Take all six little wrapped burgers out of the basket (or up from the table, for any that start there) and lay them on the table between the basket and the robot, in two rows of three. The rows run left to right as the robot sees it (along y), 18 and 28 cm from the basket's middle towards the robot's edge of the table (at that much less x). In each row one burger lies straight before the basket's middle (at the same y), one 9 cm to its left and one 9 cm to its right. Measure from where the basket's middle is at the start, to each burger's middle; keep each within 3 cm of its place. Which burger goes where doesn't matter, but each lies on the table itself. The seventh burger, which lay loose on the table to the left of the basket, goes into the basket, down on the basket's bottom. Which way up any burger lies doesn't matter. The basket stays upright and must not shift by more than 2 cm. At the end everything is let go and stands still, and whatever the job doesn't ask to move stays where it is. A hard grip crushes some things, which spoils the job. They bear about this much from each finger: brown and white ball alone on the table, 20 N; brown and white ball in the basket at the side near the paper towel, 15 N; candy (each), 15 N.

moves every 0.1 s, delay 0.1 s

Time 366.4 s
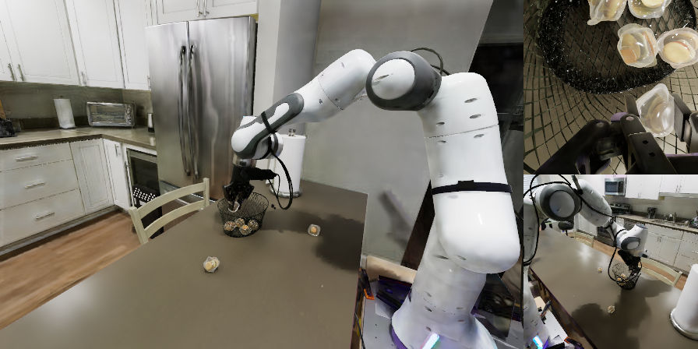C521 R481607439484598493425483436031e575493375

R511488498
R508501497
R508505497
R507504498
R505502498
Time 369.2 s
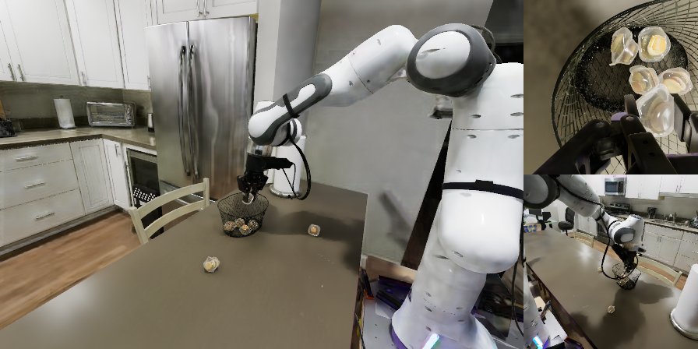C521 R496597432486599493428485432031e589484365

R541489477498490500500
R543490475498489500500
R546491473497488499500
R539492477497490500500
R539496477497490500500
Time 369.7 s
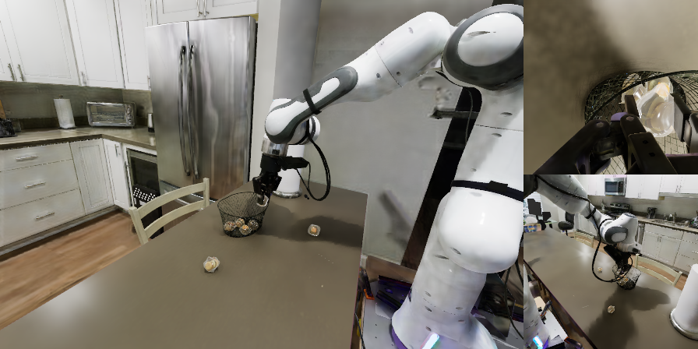C521 R509594424488599492435485425031e599480357

R541501476498489500500
R544506473497488500500
R536505478498490500500
R536508480498490500500
R535511480498489501500
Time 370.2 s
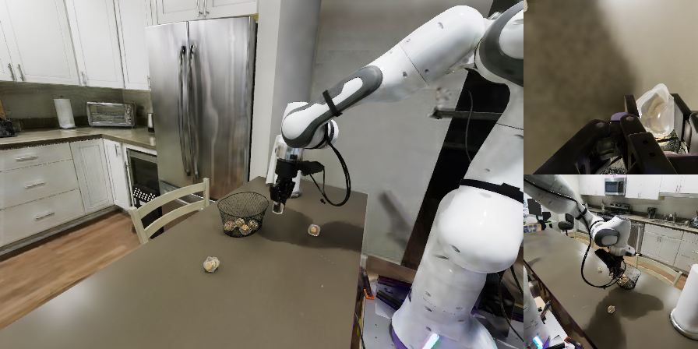C521 R522597415490599489443485419031e608478350

R538516480498488501500
R531513485499490501500
R530515485500491502500
R530516485500490502500
R534520484500489502500
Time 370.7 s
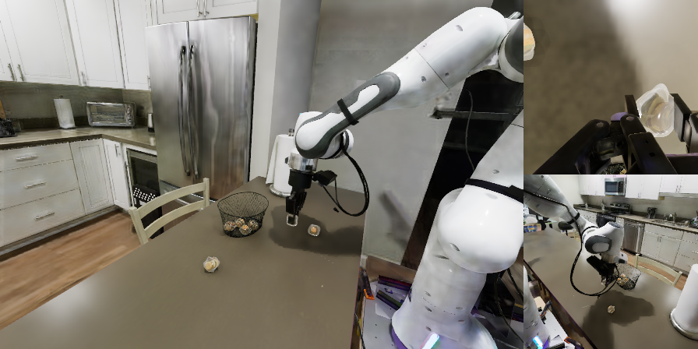C521 R533602408492599486451484415031e614478346

R528515488500491502500
R528517488500492502500
R527517489500492502500
R527518489500492502500
R525517491500493501500
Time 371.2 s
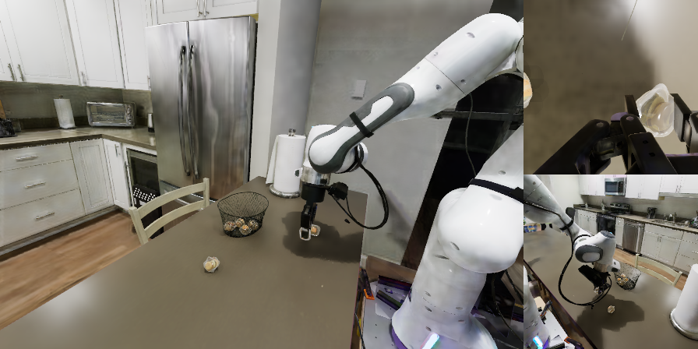C521 R545612401494598484459483410031e618478343

R518511495501494502500
R512510498501496502500
R508509501501496502500
R506509502501497501500
R504509503500497501500
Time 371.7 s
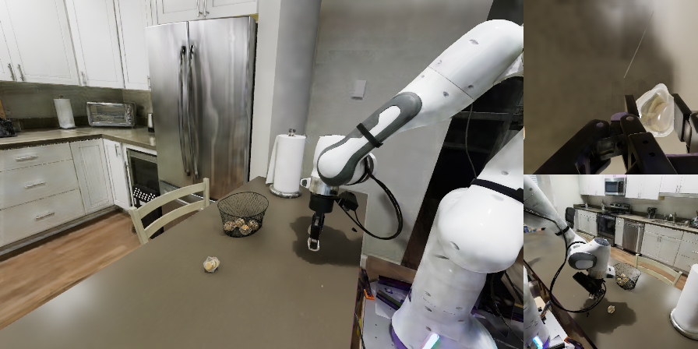C521 R551618397495598484463483409031e620478342

R503508504
R502509505
R502509505
R501510504
R500508504
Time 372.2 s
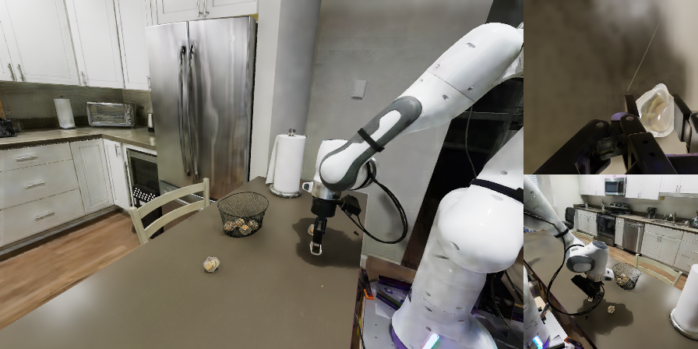C521 R553620396495599484464483408031e620478343

R498505505
R497503505
R496502505
R496501505
R496501505
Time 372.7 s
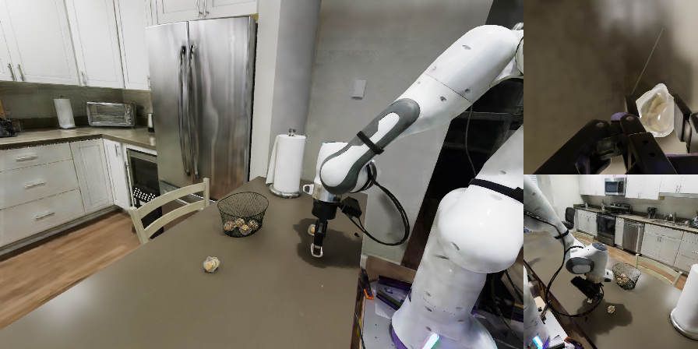C521 R553622396495599484464484408031e619478343

R496501505
R497500504
R497499504
R498499503
R499499502
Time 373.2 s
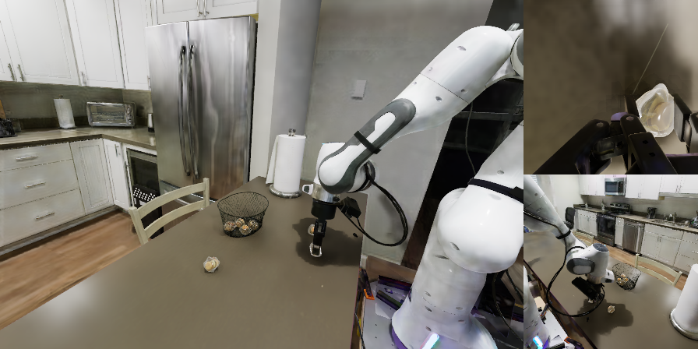C521 R553622397494598484465483408031e618478345

hold
hold
hold
hold
R501499499500500500518
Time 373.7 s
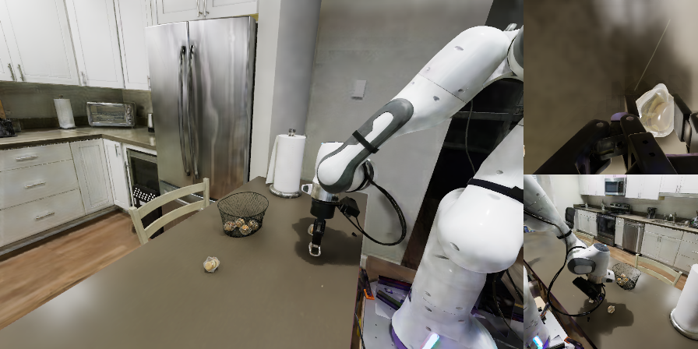C521 R552622397494598484465483408031e617478345

R501499499500500500518
R501499499500500500515
R501499499500500500506
R499484502
R498469505
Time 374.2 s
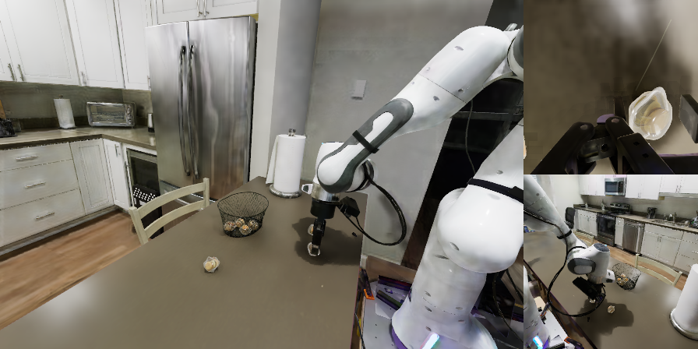C521 R552622397494598484465483408049e617478345

R484456512501496502500
R472449517503493503500
R464455518504490503500
R462464517504488503500
R460473515504487502500
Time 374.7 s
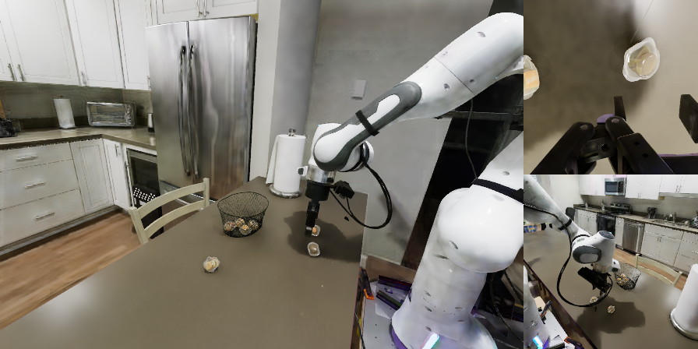C521 R546609402490598484470482406049e621479341

R469484510503490501500
R467488511502489501500
R464488512502488501500
R459485514503487502500
R464488511502489502500
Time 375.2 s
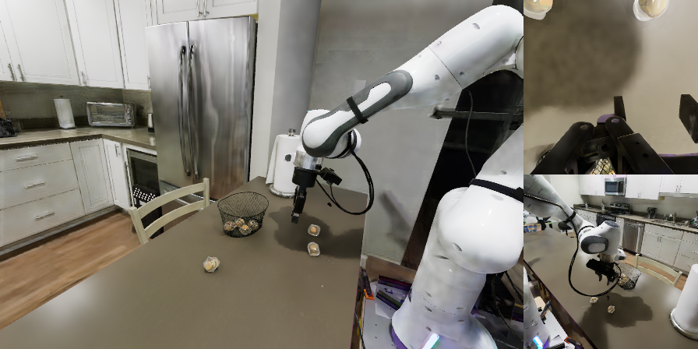C521 R532599408487598488485486402049e618478344

R462489511502488503500
R459490511502487503500
R454489513502486504500
R461492510501489503500
R459497512501489503500
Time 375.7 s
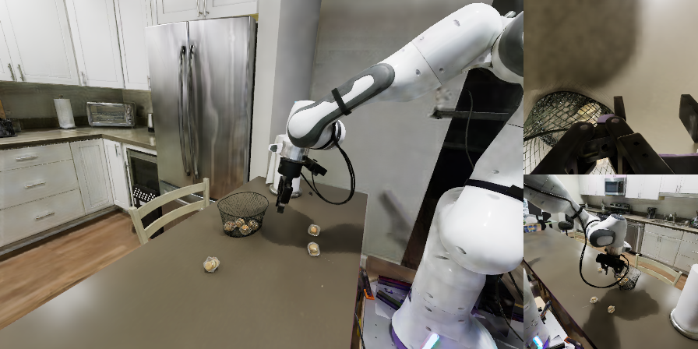C521 R521594413484598490499490401049e612478348

R457501513502488503500
R452503515502487504500
R459504512502489504500
R457510514502490504500
R455515515503490504500
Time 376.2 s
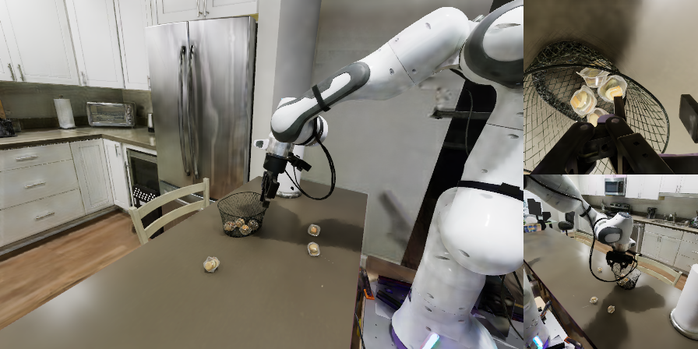C521 R507593418480597489516493401049e602479355

R450519517504489505500
R457517514504491504500
R457522513503492504500
R458525511503492504500
R459525510503493504500
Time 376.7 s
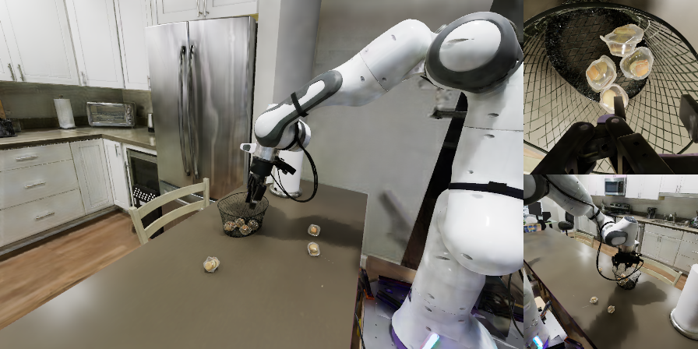C521 R494598423477597490527496404049e592482361

R463523509503494503500
R470522505502496502500
R476520502502498501500
R480518500
R483516499
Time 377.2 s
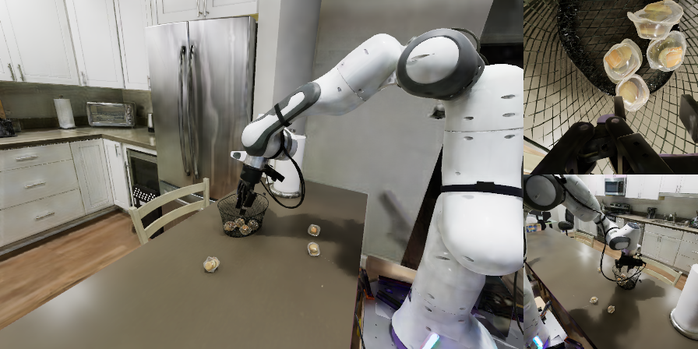C521 R486606426476596489533498406049e583487366

R485513498
R486512498
R486511498
R486511498
R486510498
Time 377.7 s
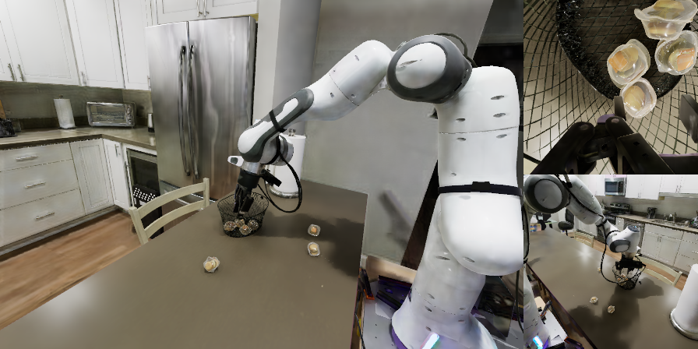C521 R484611426476596489533498406049e580488368

R488507498
R489505498
R490503498
R490502497
R490501497
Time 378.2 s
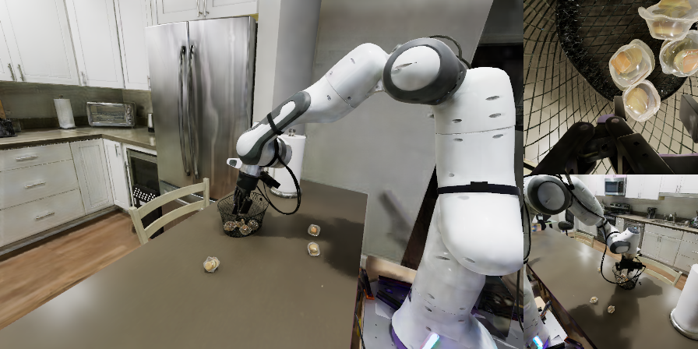C521 R483612426476596489533498406049e578489369

R490501497
R492502497
R495502498
R498501500
hold
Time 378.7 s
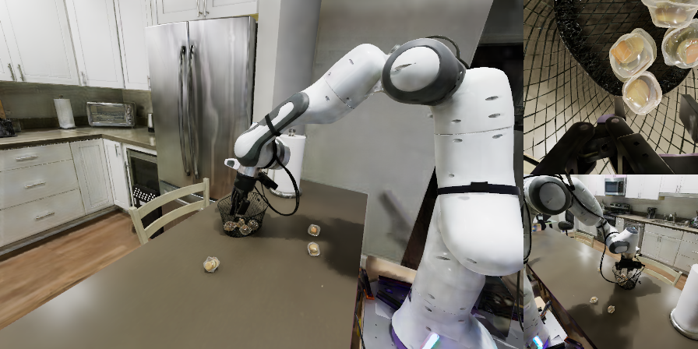C521 R481613426475596491534500406049e577490368

hold
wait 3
R501502501500504500500
R500504502500508500500
R500506501500508500500
R500508499500505500500
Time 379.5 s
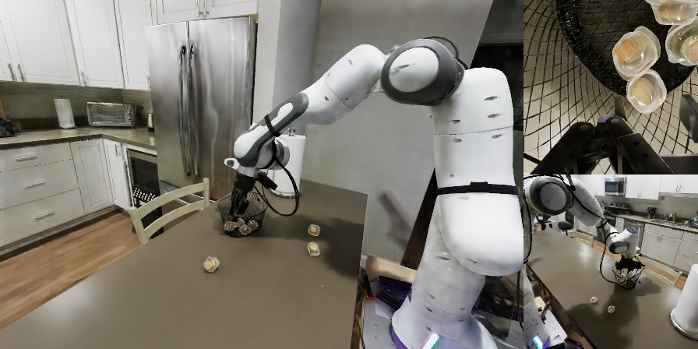C521 R480613426474596492530500405049e577490368

R500510497
R500510496
R500510496
R499510496
R499509496
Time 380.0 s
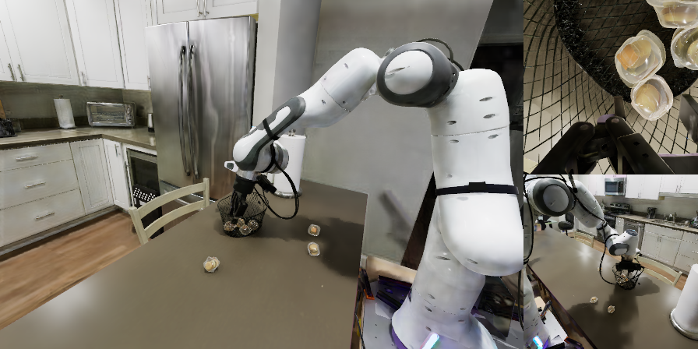C521 R480616427474596492527500404049e575491369

R498509495
R498508495
R498507496
R498507496
R498507496
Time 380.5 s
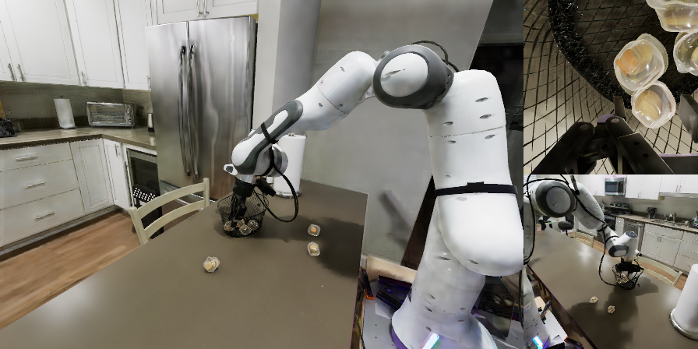C521 R480618427474596492527500404049e574492370

R497507496
R497507496
R497507496
R497507497
R496507497
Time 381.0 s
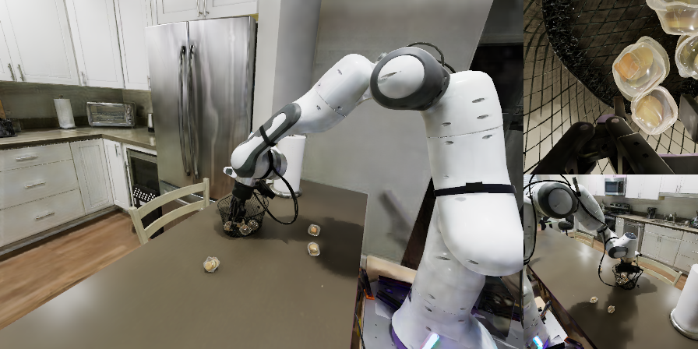C521 R479621426474596493526500404049e573493370

R496507497
R496505497
R497503498
R497502498
R497501498
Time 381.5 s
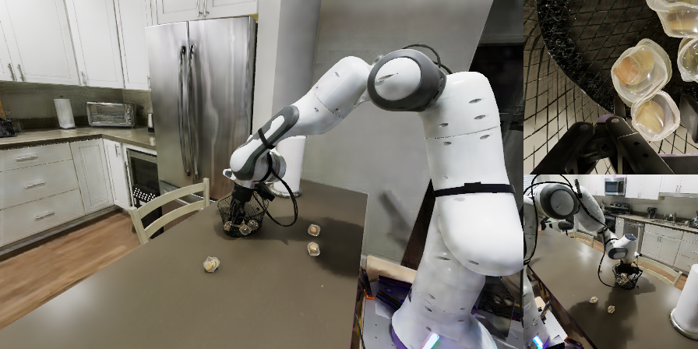C521 R479623426474596493526500403049e572494371

R498501498
hold
hold
hold
hold
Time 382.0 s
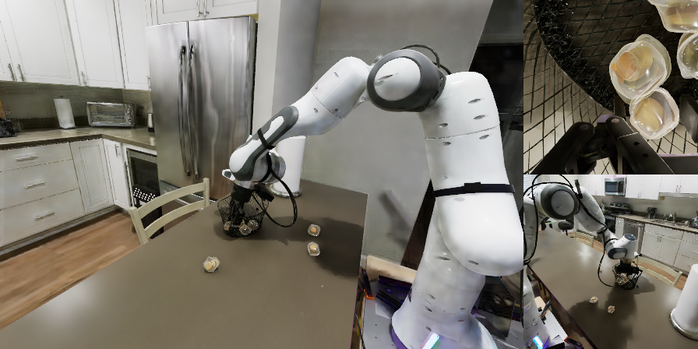C521 R478623425474596493527500404049e572494371

hold
R500499500500500500481
R500499501500500500481
R500499501500500500485
R501499500500500500494
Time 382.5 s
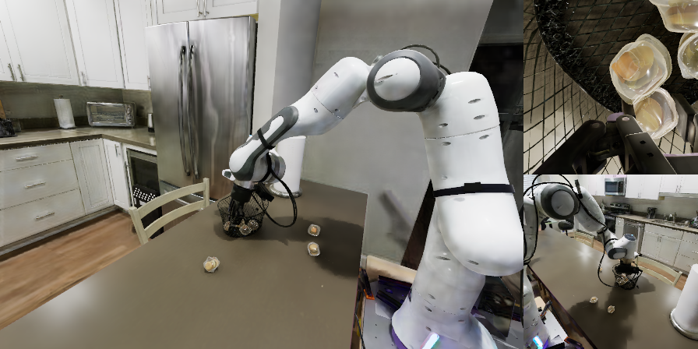C521 R478623425474596493527500404036e572494371

hold
hold
R503478501
R505457501
R515439504
R527428504
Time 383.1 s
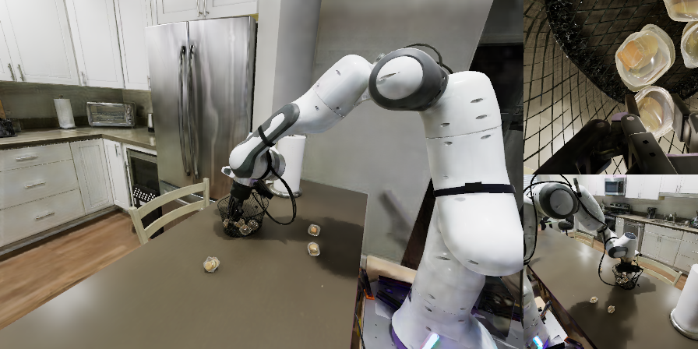C521 R477618426472596493528501404030e573493370

R528444501499501498500
R524466498499502497500
R520487494499502496500
R516500492498502495500
R514503493498502496500
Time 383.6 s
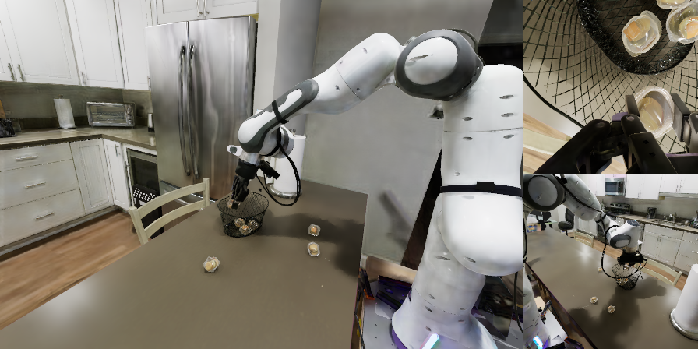C521 R480602429470595493528502404030e582487366

R513502494499502496500
R510500496499502497500
R508497497
R505496498
R503496499
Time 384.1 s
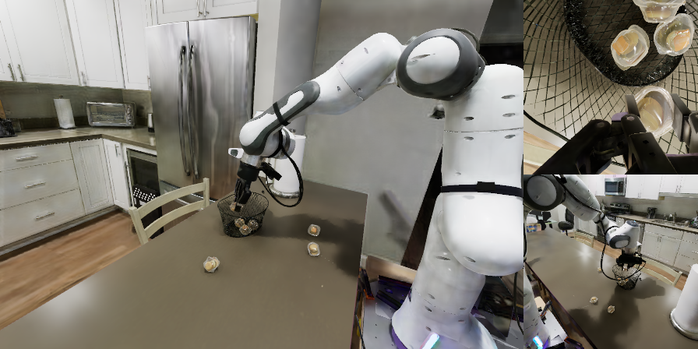C521 R483603427474596492527500404030e583486366

R501498500
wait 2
R499502501
R498501501
R498501501
R498501501
R498501501
R498501501
R498501501
R511490488
R524479475
R533474465
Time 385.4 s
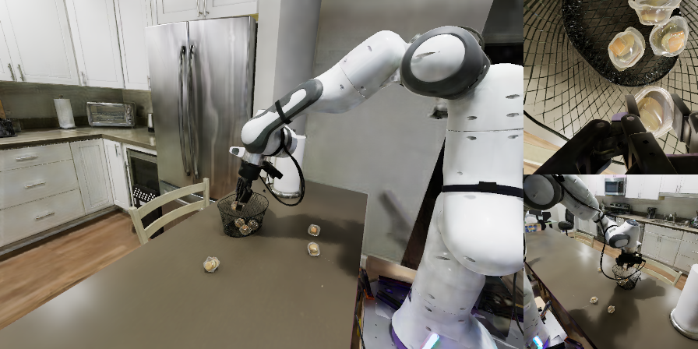C521 R485602426474596492527499404030e585485364

R539472458
R540474458
R542481458
R542488458
R539493460
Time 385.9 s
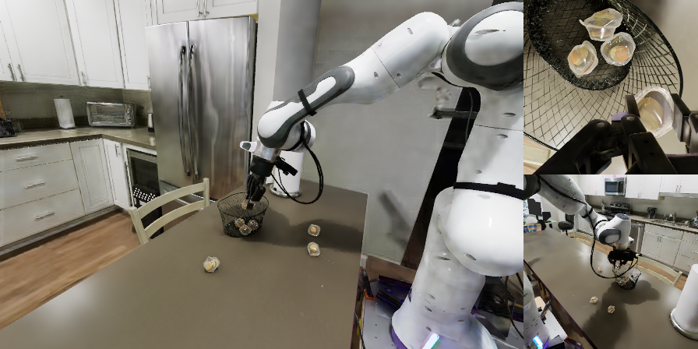C521 R496594415474596492527499404030e598480356

R538503461
R536511463
R531514469
R526521472502501502500
R523527475502501503500
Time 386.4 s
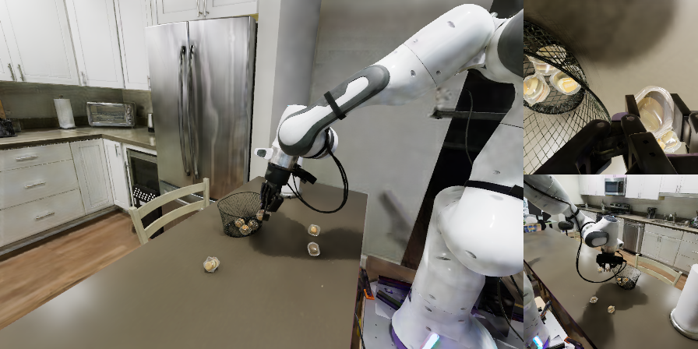C521 R507596403476597490527497404030e609478349

R520530476502501503500
R519534477502501503500
R516534480502500503500
R513531484502500503500
R510526489502499503500
